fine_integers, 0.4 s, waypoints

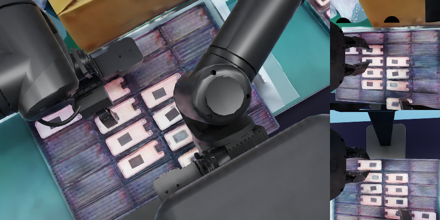R 127 -54 50, 1 0 -100, 100 1 1, 43. L 326 92 52, 1 0 -100, -100 1 -1, 51. Camera 154 35 755, 14 -8 -99, -49 -87 0
12656,-5358,4964,22098,22249,26,4271,32601,9186,5164,-22081,22245,-126,5060

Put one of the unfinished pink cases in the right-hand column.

12512,-12638,4860,22189,22157,31,3228,31004,1949,4965,-22112,22259,-156,4930
